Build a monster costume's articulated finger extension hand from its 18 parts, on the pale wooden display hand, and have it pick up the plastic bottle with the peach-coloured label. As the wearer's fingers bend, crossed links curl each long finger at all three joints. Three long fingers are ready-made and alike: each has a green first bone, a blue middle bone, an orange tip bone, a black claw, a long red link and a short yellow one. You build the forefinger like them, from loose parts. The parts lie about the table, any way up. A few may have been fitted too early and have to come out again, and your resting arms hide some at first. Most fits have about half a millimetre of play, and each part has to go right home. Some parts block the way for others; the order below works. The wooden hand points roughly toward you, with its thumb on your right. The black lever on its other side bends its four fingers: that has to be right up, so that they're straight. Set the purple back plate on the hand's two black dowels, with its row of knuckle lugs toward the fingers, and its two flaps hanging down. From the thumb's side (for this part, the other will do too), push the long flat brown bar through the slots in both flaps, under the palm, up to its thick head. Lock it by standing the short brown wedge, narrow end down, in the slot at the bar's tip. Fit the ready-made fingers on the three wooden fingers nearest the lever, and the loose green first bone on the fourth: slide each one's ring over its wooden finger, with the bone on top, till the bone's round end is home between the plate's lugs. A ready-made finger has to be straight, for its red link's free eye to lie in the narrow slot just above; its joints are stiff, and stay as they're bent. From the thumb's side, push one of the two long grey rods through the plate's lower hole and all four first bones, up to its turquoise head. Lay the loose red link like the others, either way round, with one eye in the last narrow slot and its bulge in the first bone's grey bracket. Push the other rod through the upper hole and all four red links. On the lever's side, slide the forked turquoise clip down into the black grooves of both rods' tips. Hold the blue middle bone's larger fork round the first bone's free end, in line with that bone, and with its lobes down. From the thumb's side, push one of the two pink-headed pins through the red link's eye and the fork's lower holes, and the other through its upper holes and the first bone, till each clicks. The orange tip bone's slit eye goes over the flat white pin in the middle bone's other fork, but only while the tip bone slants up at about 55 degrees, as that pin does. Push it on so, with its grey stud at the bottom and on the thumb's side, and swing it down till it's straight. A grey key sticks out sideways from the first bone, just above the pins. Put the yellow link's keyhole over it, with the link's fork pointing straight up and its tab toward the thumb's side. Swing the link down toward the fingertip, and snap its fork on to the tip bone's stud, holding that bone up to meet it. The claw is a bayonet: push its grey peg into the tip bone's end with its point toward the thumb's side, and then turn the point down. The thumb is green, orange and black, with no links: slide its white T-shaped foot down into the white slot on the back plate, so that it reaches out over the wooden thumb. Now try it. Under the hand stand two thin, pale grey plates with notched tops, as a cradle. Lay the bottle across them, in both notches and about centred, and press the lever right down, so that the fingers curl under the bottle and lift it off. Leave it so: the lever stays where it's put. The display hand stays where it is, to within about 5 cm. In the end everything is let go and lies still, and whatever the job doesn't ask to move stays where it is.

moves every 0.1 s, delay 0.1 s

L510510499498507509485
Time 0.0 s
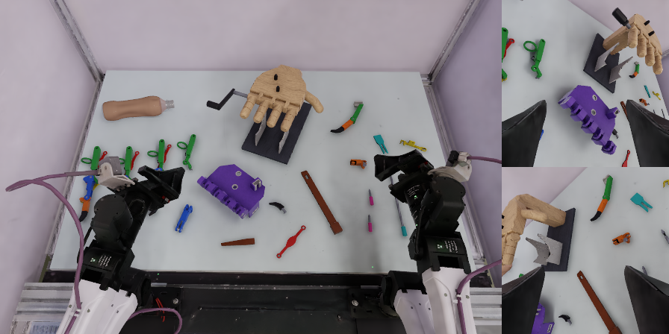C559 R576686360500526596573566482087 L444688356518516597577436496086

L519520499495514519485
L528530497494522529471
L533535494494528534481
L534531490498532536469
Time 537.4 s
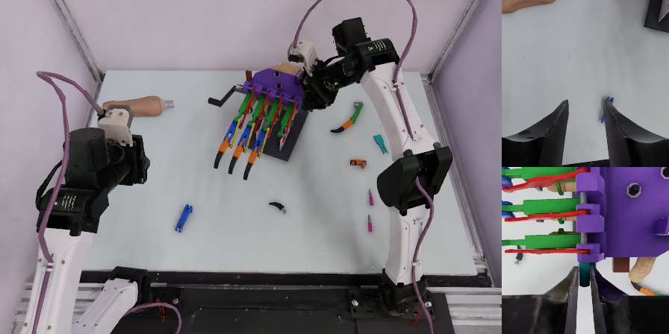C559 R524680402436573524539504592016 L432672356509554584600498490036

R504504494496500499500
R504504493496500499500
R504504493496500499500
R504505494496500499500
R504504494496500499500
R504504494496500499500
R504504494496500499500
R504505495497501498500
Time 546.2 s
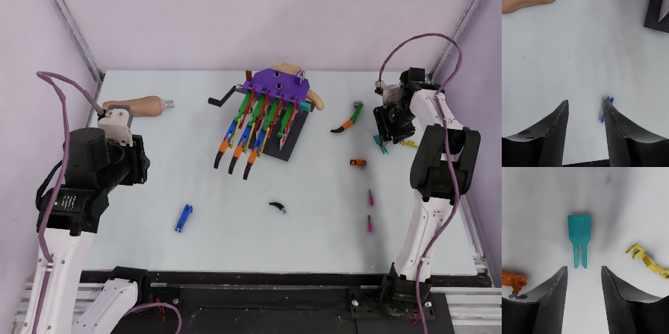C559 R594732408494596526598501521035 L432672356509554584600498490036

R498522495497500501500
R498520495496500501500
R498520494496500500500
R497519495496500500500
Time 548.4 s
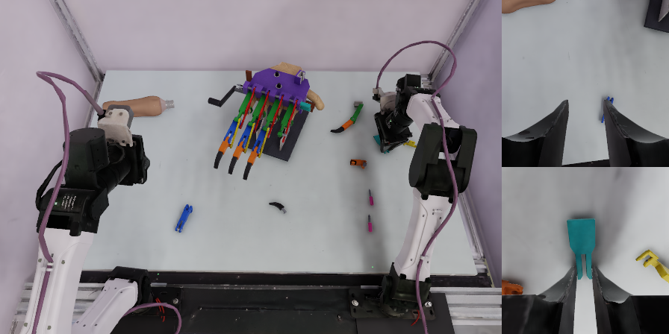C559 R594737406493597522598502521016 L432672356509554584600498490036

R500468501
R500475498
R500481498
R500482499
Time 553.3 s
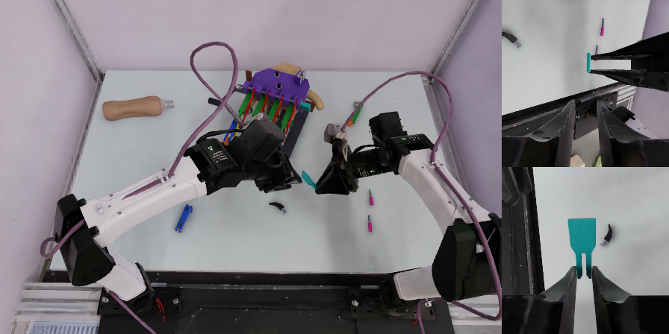C559 R531696351412547501518532593015 L517681347552574543579439510022

R495501491498498504490 L502495504
R497498495500498503490 L502496502
R498497498 L501499501
R499498500
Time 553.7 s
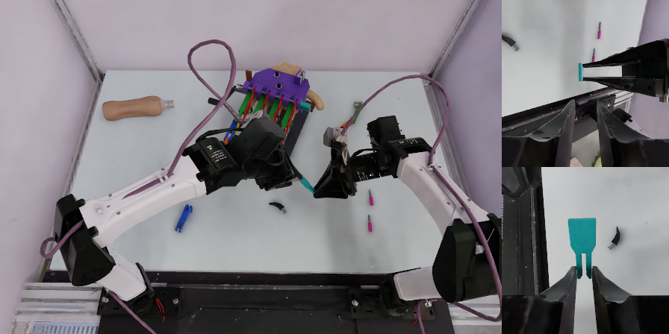C559 R529697348410544498515534593015 L518680348552573545578438510022

hold
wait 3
L504509504499499500500
L508516508
L508517508
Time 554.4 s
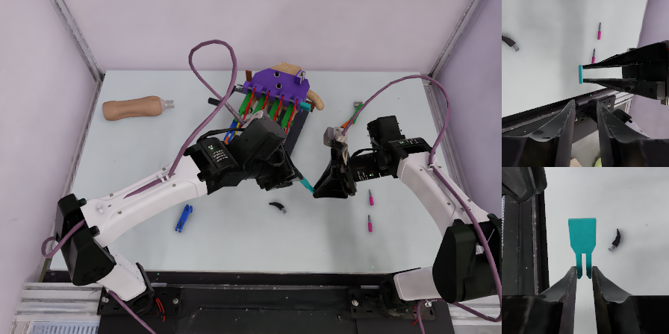C559 R529696348410543498514534593015 L518680348551573546578438511022

L508520509
L506520508
L505521507498499501500
L503522505498499502500
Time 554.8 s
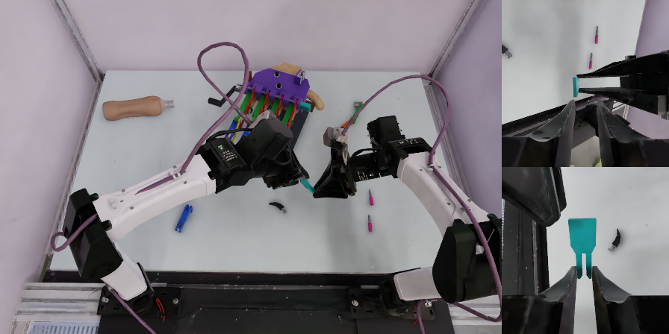C559 R529696348410543498514534593015 L522683351552572546577437510021

L502521505498499502500
L500518505
L501519505
L502521506
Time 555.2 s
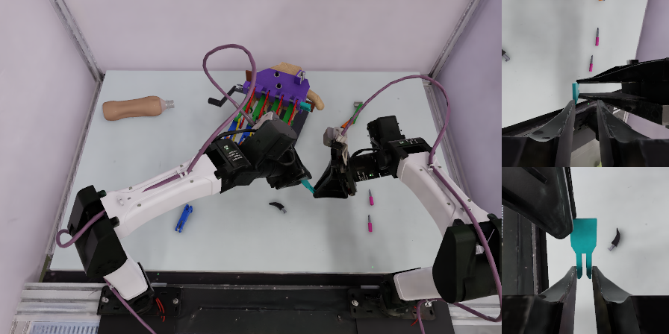C559 R529697348410544498515533593015 L524685352552572546577437511021

L503522507
R499498499 L502521507
R498496498 L502520506
R497495498499499503490 L501518505
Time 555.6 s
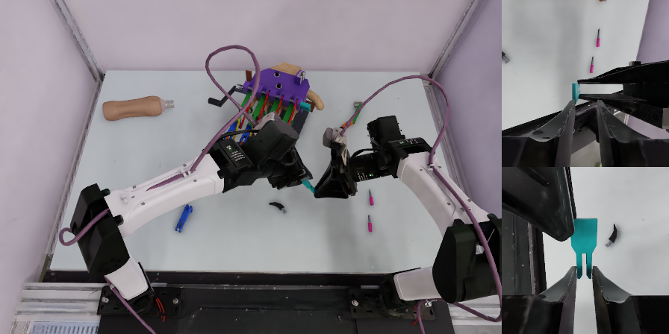C559 R530698349412547499517533593016 L524686352552572546578438511021

R497495497499499503490 L501518505
R497495497499499503490 L500518505
R497495497499499503490 L500518505
R497495498499499503490 L501518505
R497496498499499503490 L501518505
R497496498499499503490 L500518505
R497496498499499503490 L501518505
R497496498499499503490 L501518505
R497496498 L501518505
R497496498 L500518505
R497496498 L500518505
R497496498 L496512501
R497496498 L491505496
R497496498 L486499492
R498496498 L482493488
R499498499 L479492487498500502500
R502503501 L478493486498500503500
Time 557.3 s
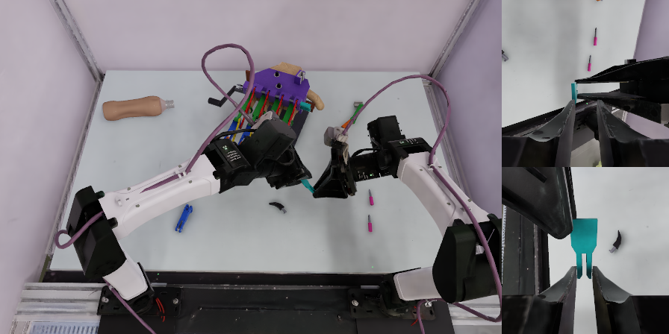C559 R528695348409541497513534593016 L523683351553571546576436510021

R505507503501502494490 L480499488497500504500
R507510505501503492490 L483502490497500504500
R508511506501504491490 L486502492498499503500
R508511506501504491490 L488500493
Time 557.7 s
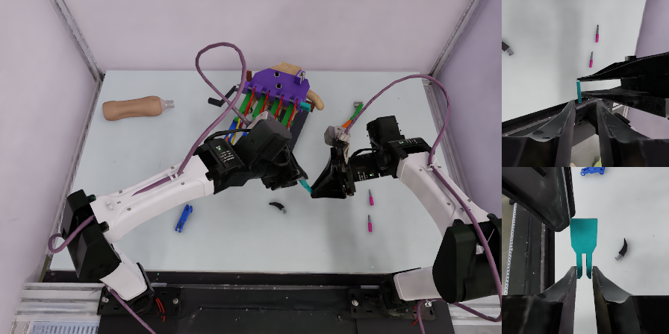C559 R527694347407537495509536593016 L521682350552572546577438511021

R508511506501504491490 L489500494
R507510506501503492490 L490500496
R506509505501503494490 L493502497
R505507504501502495490 L496506498
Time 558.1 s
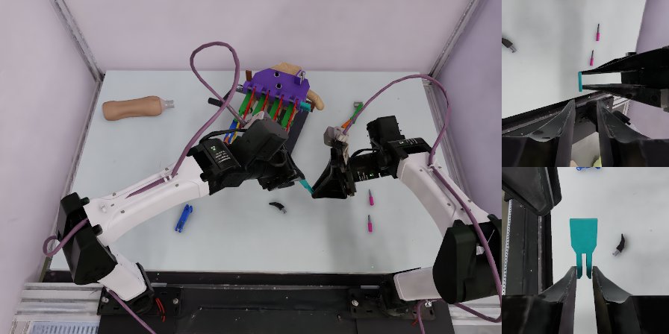C559 R528695347409541497512535593016 L519680349552572546577437511021

R503504503501501497490 L498507499
R502502502 L500505500
L501502501
hold
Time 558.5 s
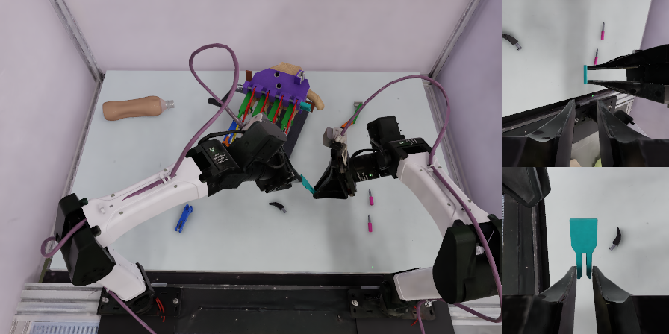C559 R529697348411545498515534593016 L518682348550574545578439512021

hold
hold
hold
hold
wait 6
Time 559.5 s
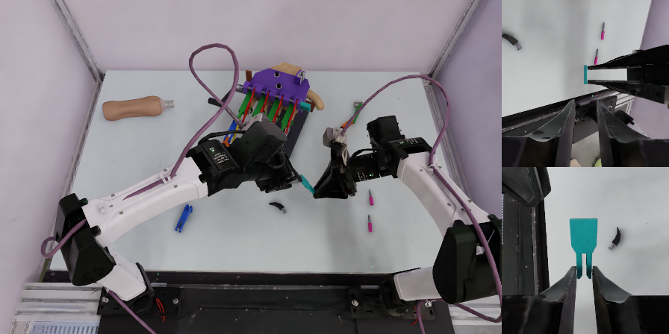C559 R529697348411545498515534593016 L518682348550574545578439512021

hold
L506507505
L510513509
L511512509
L511513510500501498500
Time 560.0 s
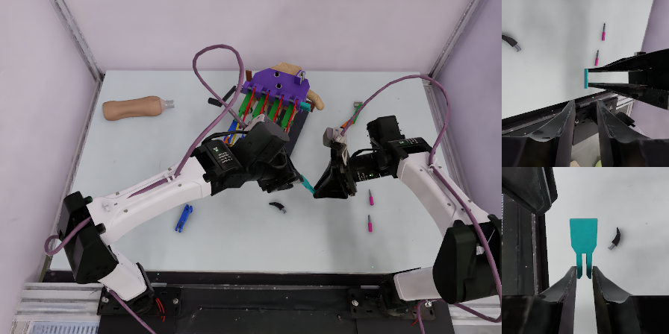C559 R529697348411545498515533593016 L519684349550574545579440513021

L509512509
L508511509
L506511508
L506510507
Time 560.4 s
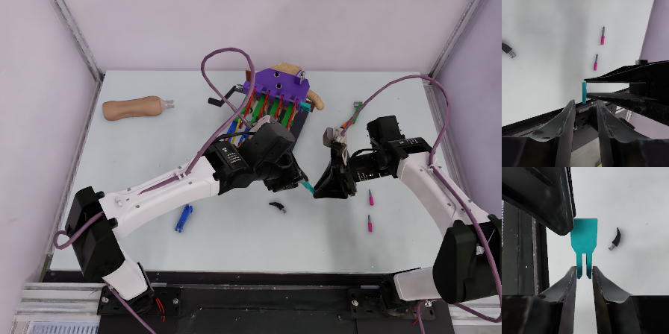C559 R529696348410544498514533593016 L522687351550574545578439512021

L505509506
L505509506
L504510506
L504510506
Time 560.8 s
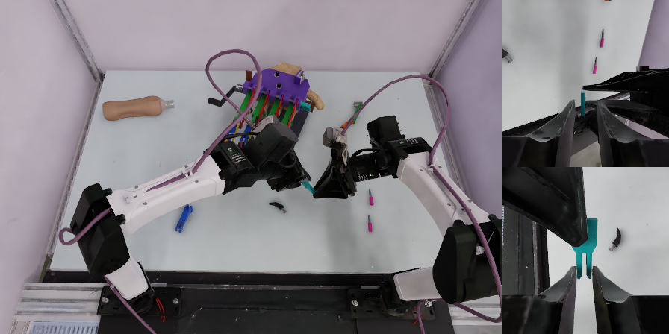C559 R529696348410544498514534593016 L524689353551573545578438513021

L502508504
L501506503
L500504502
L499504501
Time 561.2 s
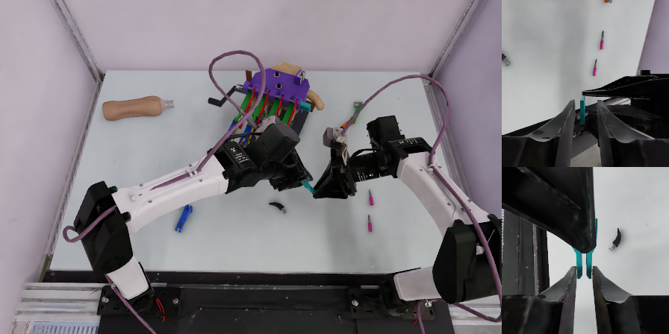C559 R529696348410544498514534593016 L525691354551573546578438513021

L499504501
L499504501
L499503501
L499503501
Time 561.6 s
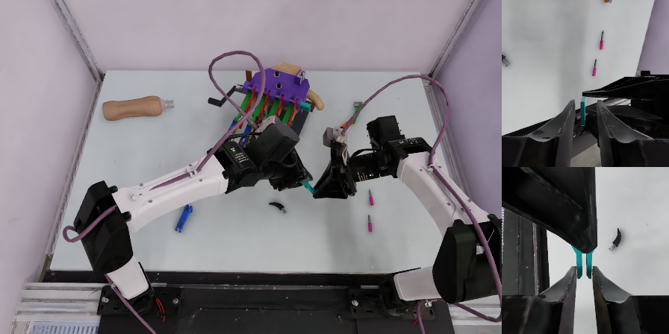C559 R529696348410544498514534593016 L525691354551573545577438513021

hold
hold
L500500499501500500478
L500500500501500500478
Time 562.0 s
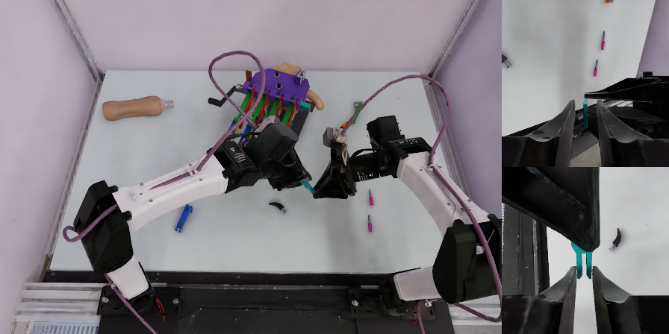C559 R529696348410544498514534593016 L525692354551573545577438512017

L500500500501500500488
hold
L501498499
L501498499
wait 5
R500501500500500500514
R500501500500500499514
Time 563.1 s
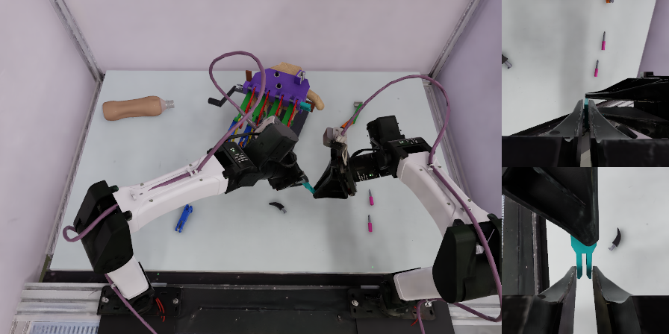C559 R529697348410544498514534593016 L525692354551573545578438512003

R500501500500500500513
hold
hold
hold
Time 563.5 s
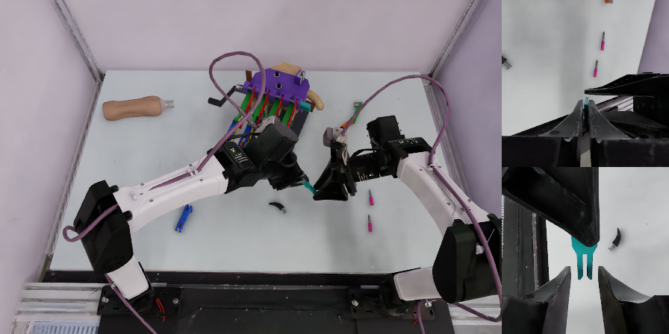C559 R529697348410544498514534593028 L525692354552573545577438512004

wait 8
R511496500
R522491500
R532488499499501496500
R536486496499501494500
R534493489498506484500 L500487509502501501497
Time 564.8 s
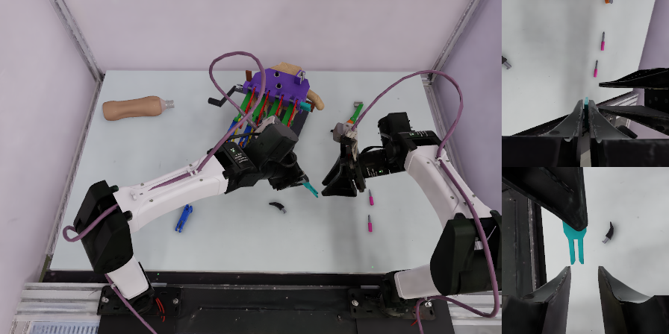C559 R535694350411545501518532593028 L525692354552573545577438512004

R534502486497513474500 L502475518505502502497
R537505489498522468500 L502455531510503503497
R540501494500531466500 L501447544513504505497
R542498501501539469500 L492450549514505509497
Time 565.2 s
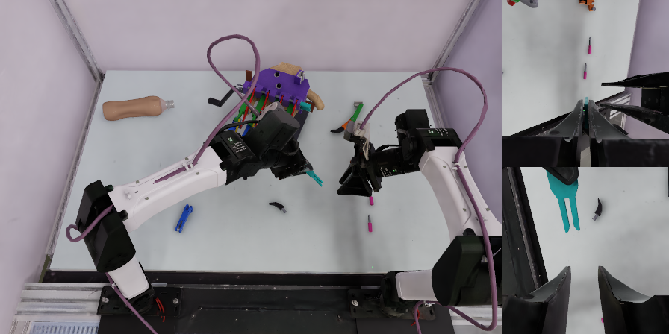C559 R544692349421560512534527590028 L527680359554568549576435506004

R543499508501544473500 L484455549514505513497
R545495513504548480500 L474461546516506516497
R545490516507551485500 L468463545517507518497
R545482515511552491500 L459473548520507521497
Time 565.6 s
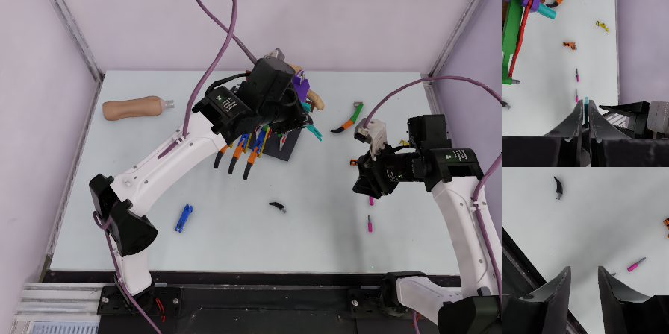C559 R554688349445574539568512572028 L524658375554560560578438492004

R543475515515552495500 L453480553522507523497
R540472514516548499500 L449501558523506526497
R537472514517545502500 L449512563524506527497
R533475512515539504500 L452526562524505527497
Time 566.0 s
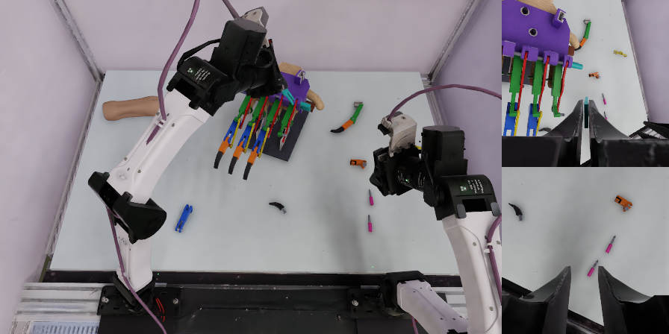C559 R564680351471569566592502538028 L509649390546553571587456477004

R529478511514534504500 L455528560526505524497
R522485510511524503500 L460517548526505519497
R516492509508517501500 L464499541528505514497
R512497508505511499500 L471484533528504509497
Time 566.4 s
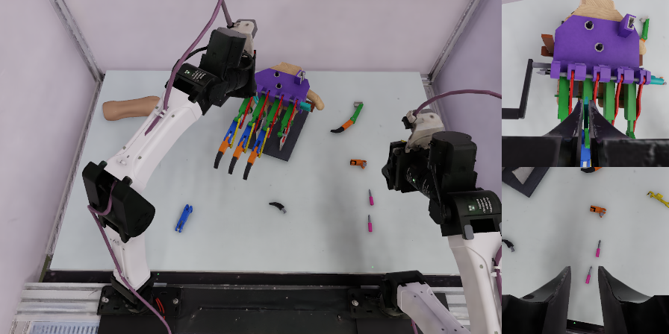C559 R569674352486560579599504514028 L494667405534556576594484469004

R511498508504509498500 L475482527525504507497
R509497507504507498500 L485481520519503504497
R508497507504506498500 L493481515514502501497
R507498506503505498500 L499483510510501499497
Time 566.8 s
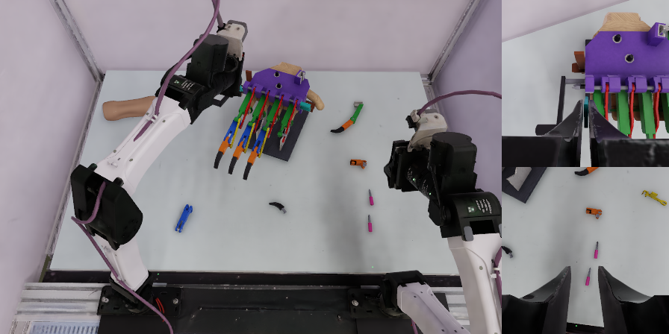C559 R571674353490559580599504510028 L487667411532545583594498465004

R506498504502504498500 L500487506507501498497
R504498502502502499500 L499490505505501499497
R502499501 L499491504505501499497
L499491503504500498497
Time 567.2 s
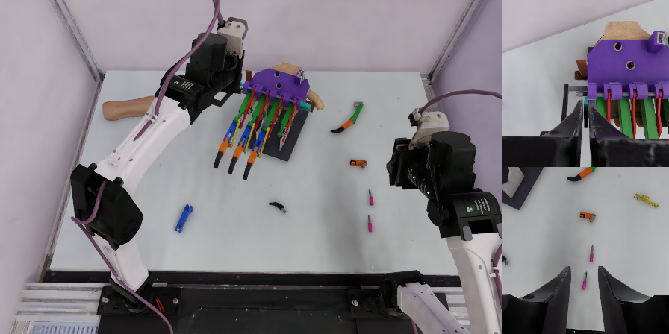C559 R572674354494557582600503506028 L487665413533542585593499464004

L499493502503500498497
L499495501
L500498501
hold
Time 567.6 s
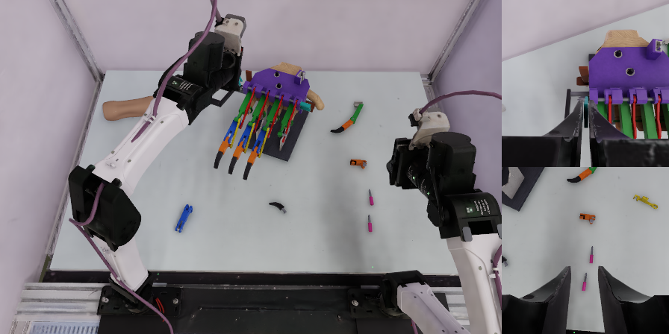C559 R572673354494557582600503506028 L486663414533538586593499464004

L500503499
L500503499
L501503499
L501503499
L500503499
L500503499
L500503499
L500502499
hold
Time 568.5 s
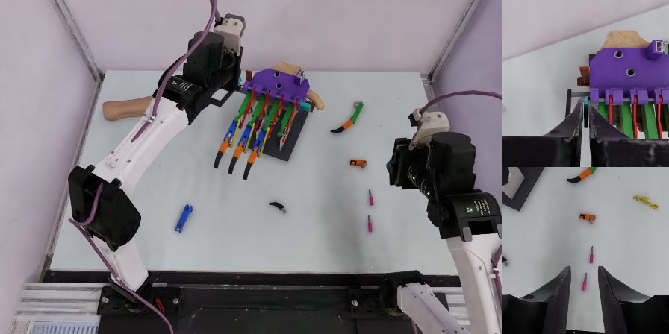C559 R572673354493557582600503506028 L486663414533538586593499464004

hold
L500504501
L500506502
L500506502
L500504502
L501501503
L501500503
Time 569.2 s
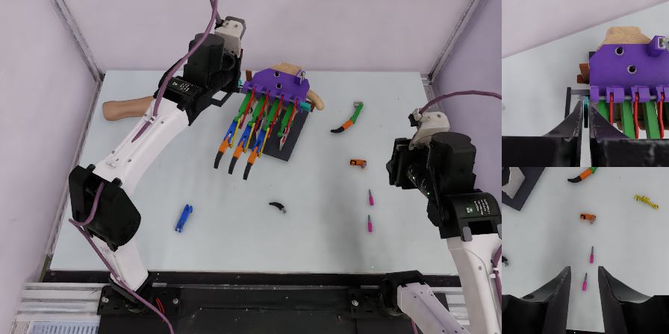C559 R572673354493557582600503506028 L486664413533539586593499464004

L501499503
L501499503
L501500503
L501500503
L501500502
L501500502
L501501501
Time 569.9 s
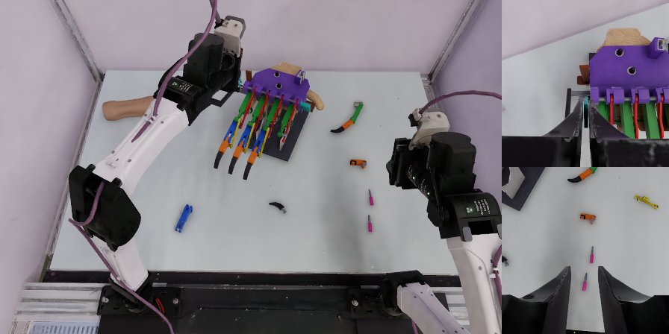C559 R572673354493557582600503506028 L486664414533539586593499464004

L500502501
L500502501
L500502501
L500502501
L500502501
L501502500
L501502500
L501502500
L501502500
L501502500
L501502500
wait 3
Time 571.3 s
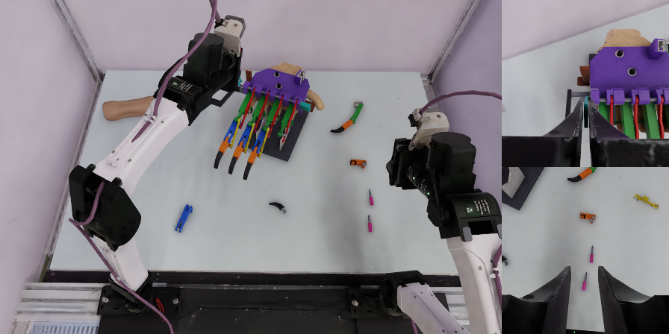C559 R572674354493557582600503506028 L486664414533538586593499464004

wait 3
L501502501
L502504501
L503506502
L504507502
L504507502
L505507501
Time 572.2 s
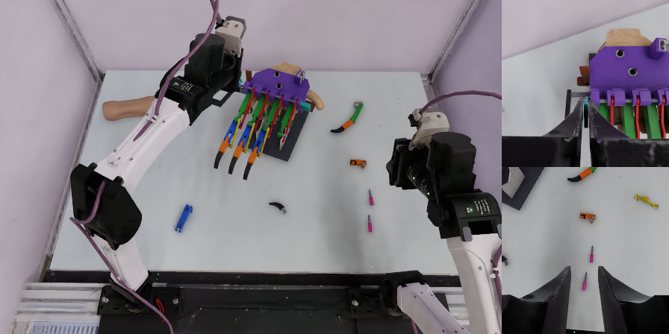C559 R572674354493557582600503506028 L487665415533539586593499464004

L504506501
L503505501
L503506501
L503507501
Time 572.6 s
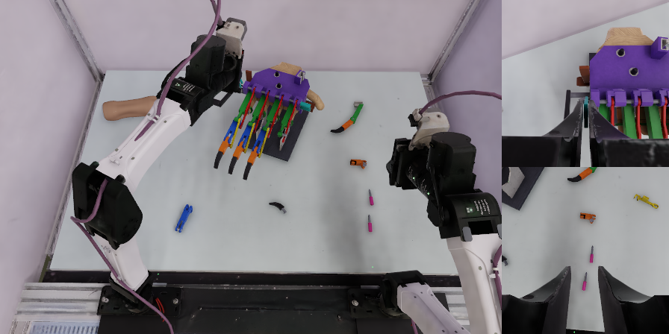C559 R572674354493557582600503506028 L487666415533539586593499464004

L503508502
L504508502
L503508503
L503509503
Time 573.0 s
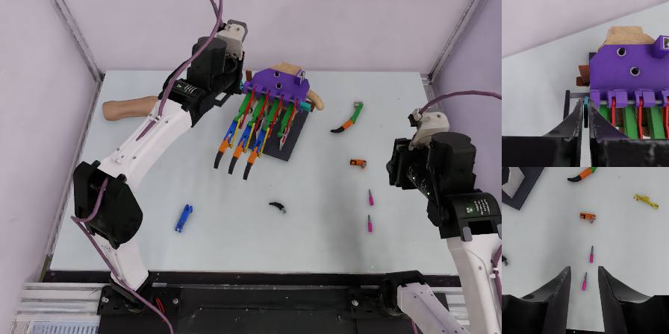C559 R572674354493557582600503506028 L487668416533539586593499464004

L503509503
L502509504
L502509503
L503508503
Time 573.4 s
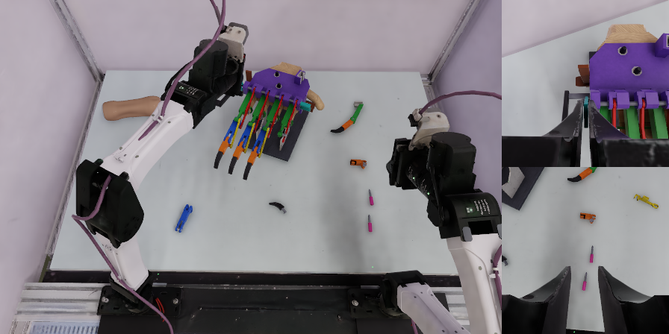C559 R572674354493557582600503506028 L488671416533539586593499464004

L503507503
L503507503
L502508503
L502508503
